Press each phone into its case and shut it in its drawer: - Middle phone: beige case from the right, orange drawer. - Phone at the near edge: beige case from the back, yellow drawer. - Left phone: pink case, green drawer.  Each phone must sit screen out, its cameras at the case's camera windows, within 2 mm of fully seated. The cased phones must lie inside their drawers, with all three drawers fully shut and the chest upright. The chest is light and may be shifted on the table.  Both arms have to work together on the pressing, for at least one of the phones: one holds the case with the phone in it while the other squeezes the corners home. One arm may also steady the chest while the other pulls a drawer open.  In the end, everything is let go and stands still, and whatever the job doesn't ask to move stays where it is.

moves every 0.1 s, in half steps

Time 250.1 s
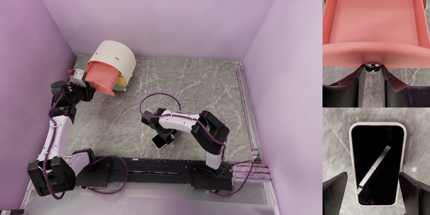C562 R512742341532591526560502420081 L413688384527537589596501471023

R535404512493490490508
R561396551501474490500
R589400583507460486500
R614412604511450479500
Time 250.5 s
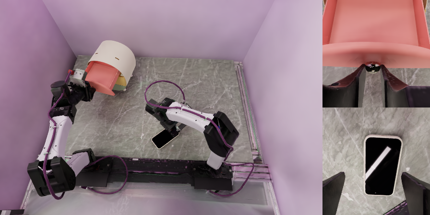C562 R515729347530591529564503423089 L413688384527537589596501471023

R620420614513444475500
R611422618515438475500
R599420623517434479500
R580426612517444483500
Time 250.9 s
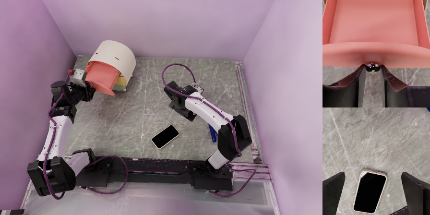C562 R533718363531587538578499438089 L413688384527537589596501471023

R565434597517454487500
R536454564514468491500
R512472541512476493500
R497482526508484498500
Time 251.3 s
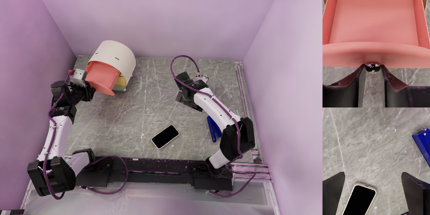C562 R542712373529584545587497450089 L413688384527537589596501471023

R493484522508490502500
R493484520508492502500
R493484520510494503500
R493486518508496504500
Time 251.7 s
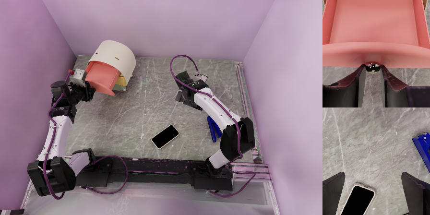C562 R541711375528583548589497454089 L413688384527537589596501471023

R495490512506498504500
R496494508
R498496504
R500498500
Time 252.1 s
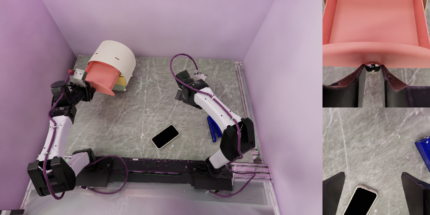C562 R541710377527582550589499455089 L413688384527537589596501471023

hold
hold
R500502496
R500502496
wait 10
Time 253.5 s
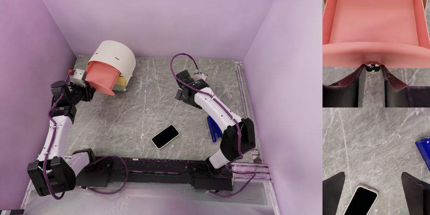C562 R541709377526583550589499455089 L413688384527537589596501471023

L500502500500500500540
L500502500500500500540
L500502500500500500540
L496498502500498502531
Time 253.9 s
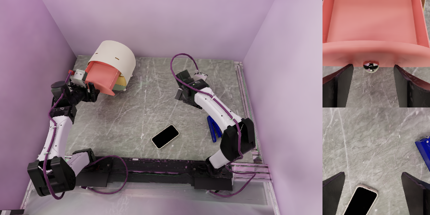C562 R541709377526583550589499455089 L413689384528538588595500469068

L496496502500498502527
L496496502500498502517
L494496502
L494496502
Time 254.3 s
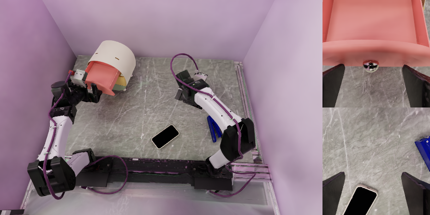C562 R541709376526583550589499455089 L413689384528538588595500469089

L494494502
L496494502
L494494472
L491496442500500502500
L528510428500506504500
L568532426496514504500
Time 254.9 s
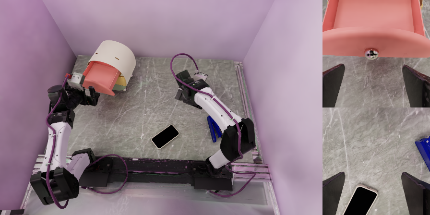C562 R541709376526583550589499455089 L414686377527536589595503470089

L615562434490522505500
L631578439484524503500
L623578441484516503500
L615570446488510503500
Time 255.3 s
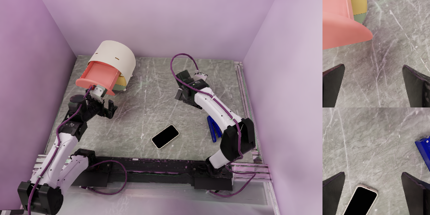C562 R541709376526583550589499455089 L435695368543541581587504452089

L613562450490508503500
L614556458494506500500
L614550464496504498500
L618550467498504496500
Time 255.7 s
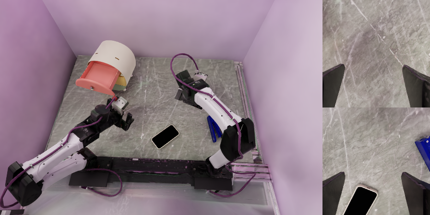C562 R541709376526583550589499455089 L460706355554548569577505436089

L622550467498504496500
L626544467498506494500
L630536467500508492500
L636528467499510488500
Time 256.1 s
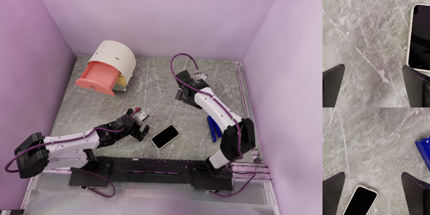C562 R541709376526583550589499455089 L477719347557557559569506428089

L646516468501512484500
L655506470501512482500
L637498476501510482500
L613498482501506484500
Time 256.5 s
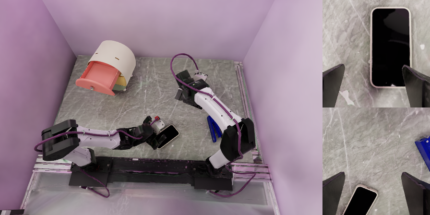C562 R541709376526583550589499455089 L500728338563561549558505419089

L572486496501500484500
L542480504501496484500
L525474509503494486500
L519474509503494486500
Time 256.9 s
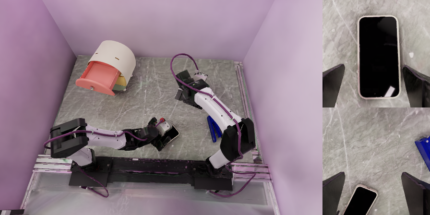C562 R541710376526583550589499455089 L504729337565559548557504418089

L517476509501494488500
L517478509501494488500
L514482507501494490500
L512484505502496492500
